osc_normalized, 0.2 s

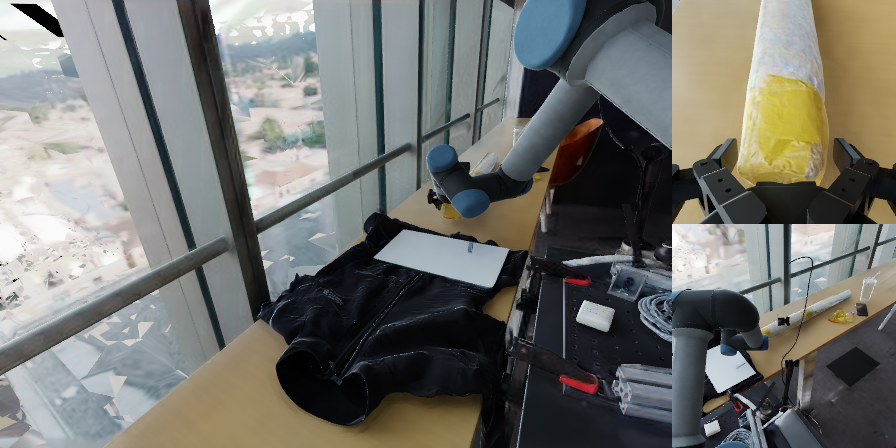R 622 -435 49, 5 -67 -74, -100 -8 0, 85. Camera 334 578 474, 55 -72 -41, -81 -57 -8

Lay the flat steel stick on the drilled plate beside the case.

[-0.005, 0.042, 0.047, 0.000, 0.000, 0.000, -0.99]
